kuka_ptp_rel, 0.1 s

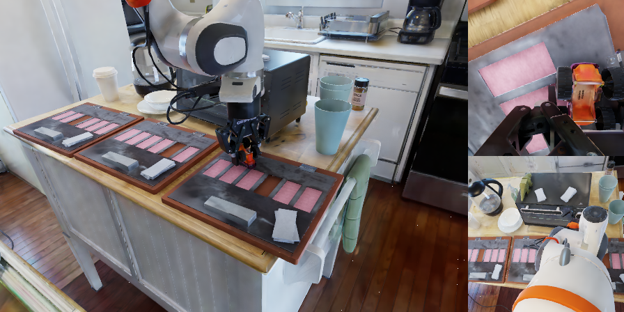R joints -42 29 16 -121 -15 147 98, 521 -253 33, 0 -1 -100, 92 -40 0, 53. Camera 1 -567 410, 71 47 -52, 54 -84 -3

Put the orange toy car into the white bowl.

PTP_REL {A1 -0.50, A2 -1.90, A3 0.73, A4 -0.41, A5 0.82, A6 -1.40, A7 -0.50}
GRIP(12.5)
